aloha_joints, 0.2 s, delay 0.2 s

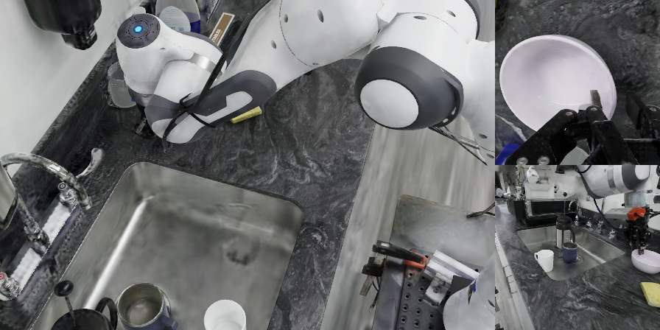R joints -12 38 0 -93 -19 139 15, 709 -185 49, 11 -24 -96, 26 94 -20, 32. Camera 287 509 942, 19 -58 -79, -95 -31 0
[-0.209, 0.660, 0.001, -1.627, -0.339, 2.426, 0.261, 0.36]

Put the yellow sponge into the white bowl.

[-0.216, 0.609, 0.015, -1.643, -0.331, 2.383, 0.231, 0.41]
